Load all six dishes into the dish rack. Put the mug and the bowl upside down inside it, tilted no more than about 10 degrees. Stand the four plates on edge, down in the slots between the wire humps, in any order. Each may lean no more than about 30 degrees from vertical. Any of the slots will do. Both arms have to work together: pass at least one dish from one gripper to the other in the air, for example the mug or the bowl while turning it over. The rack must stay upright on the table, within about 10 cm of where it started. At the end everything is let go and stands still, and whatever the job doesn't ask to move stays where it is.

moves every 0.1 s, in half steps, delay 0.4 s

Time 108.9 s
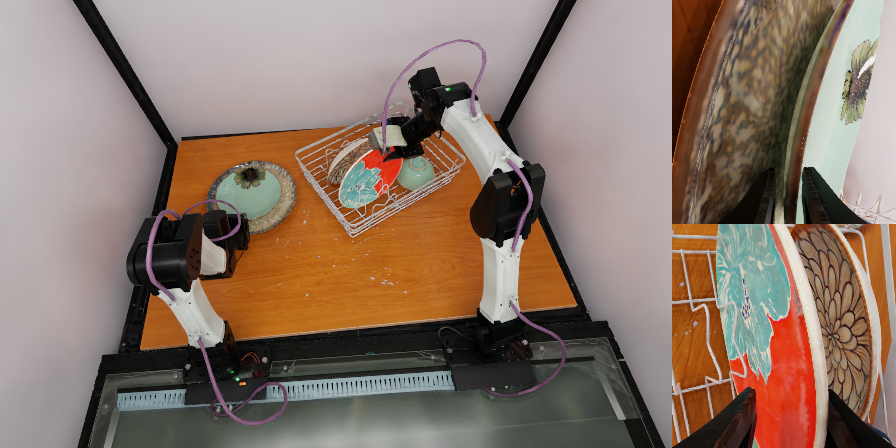C559 R526671408445582517467460585033 L428715388507551586504414551009

R529486490488502497500 L498478504508502505496
R531482486484506499500 L499448512514502505496
R527488482478510500500 L499420518520502506496
R518512481474510500500 L501418518522502506496
R508520479468516503505 L506392521532500505496
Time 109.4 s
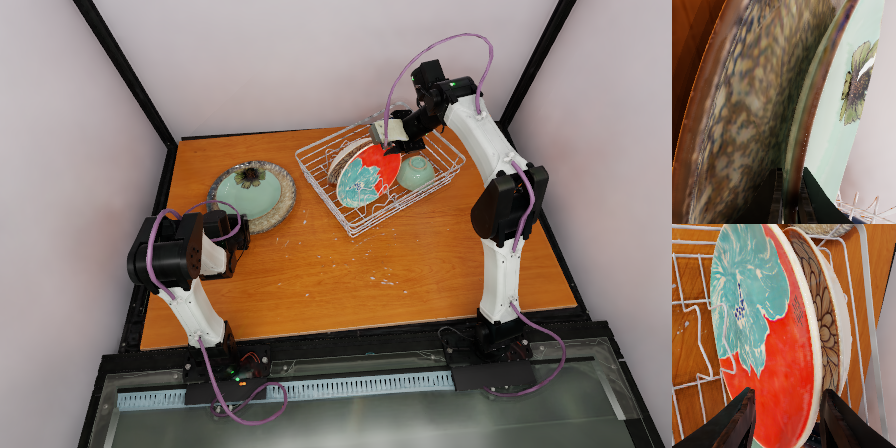C559 R526665409444580520468457584034 L429715389507550586502414550005

R500528478461522507505 L514368523544498503496
R499530484463522505500 L514364525548496504496
R495522488463524507500 L525346520560492501496
R496522494473518506500 L516352529560492501496
R492520493469520508500 L520338522570488498496
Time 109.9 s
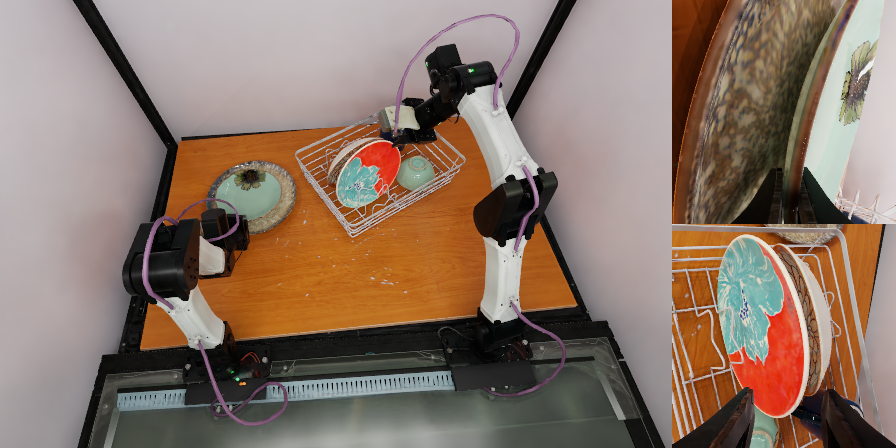C559 R530655406442579520475460588037 L429713386507554584502416554005

R494532496474514504500 L511338533569490495496
R496534498478510500500 L503340540568490497496
R498536502484506499500 L496344550566492497496
R500534504488504497500 L494350552564494497496
R500534504488502497500 L494356550562494497496
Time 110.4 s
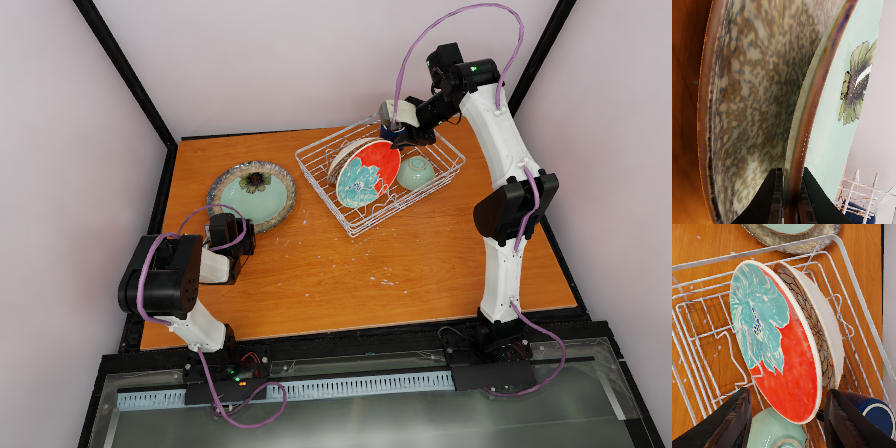C559 R529653403440578516488471595038 L434710381505553585502415553005

R500536504490500497500 L494358548560496497496
R498532502486504499500 L505352541562494497496
R492526497480510502505 L524342524569494495496
R487518493473518506505 L542342507571494496496
R485510491471522508500 L553356494567494493496
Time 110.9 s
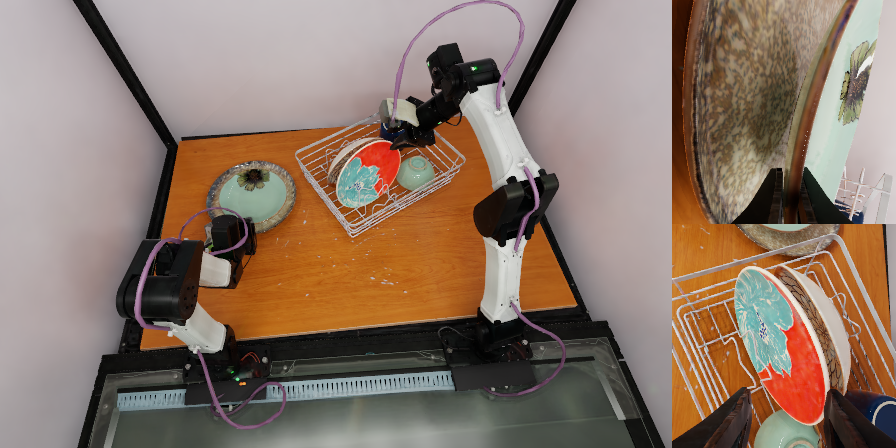C559 R529653402440578515492475596038 L435707381503549587501413549005

R483504491471524510500 L557368488563494493496
R481500488471524512500 L555370488561490491496
R477496488471524512500 L557370488561490491496
R475494486471524512506 L560372483559490487496
R473492484473524512506 L560376479555490484496
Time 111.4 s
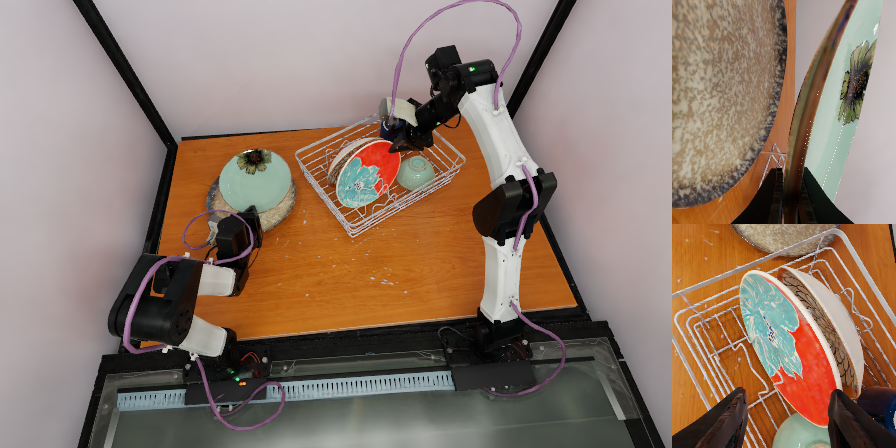C559 R528654401439578513500484599043 L442693381503530595501405530005

R471488484473522512500 L560384475552490482496
R477490486481516509500 L533402483543490483496
R479484486481516511500 L537412485539490483496
R479480484481518511500 L545422486535492485496
R477476482479520512500 L564426481531494484496
